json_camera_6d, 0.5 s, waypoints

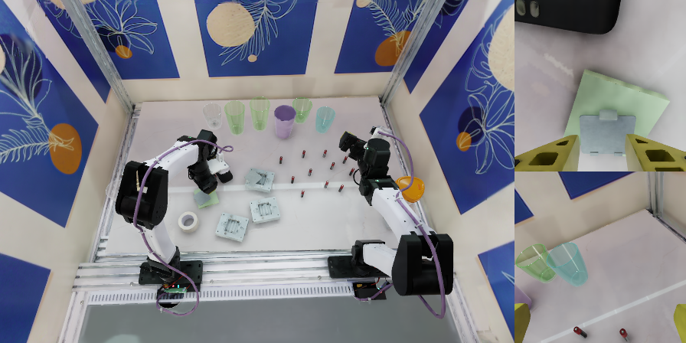R 351 -104 953, 14 -63 77, 93 35 11, 93. L -187 54 1037, 1 51 86, 65 65 -39, 29. Camera 971, -1 -52 -86
{"right": {"position": [0.351, -0.104, 0.953], "rotation": [0.338, -0.699, -0.630, 0.931, 0.348, 0.113], "gripper": 0.093}, "left": {"position": [-0.187, 0.054, 1.037], "rotation": [0.757, -0.566, 0.327, 0.653, 0.650, -0.389], "gripper": 0.029}}

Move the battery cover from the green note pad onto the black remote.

{"right": {"position": [0.351, -0.104, 0.952], "rotation": [0.338, -0.698, -0.631, 0.931, 0.347, 0.114], "gripper": 0.093}, "left": {"position": [-0.188, 0.057, 1.036], "rotation": [0.755, -0.559, 0.342, 0.655, 0.643, -0.397], "gripper": 0.030}}
